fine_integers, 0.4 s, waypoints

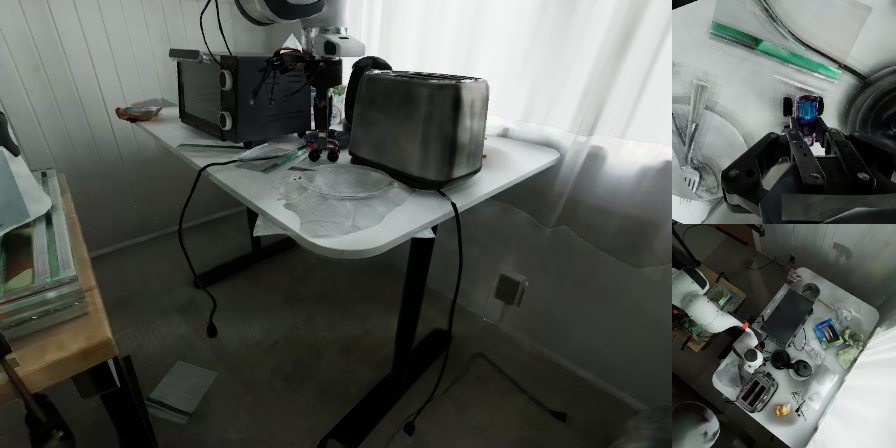R 554 -64 43, 0 1 -100, 69 73 0, 26. Camera 115 -648 236, 56 67 -49, 78 -63 2
55415,-6384,4342,-11583,-29189,-89,2571

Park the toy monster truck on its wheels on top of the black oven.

54848,-5039,22318,-8387,-30236,-5,0
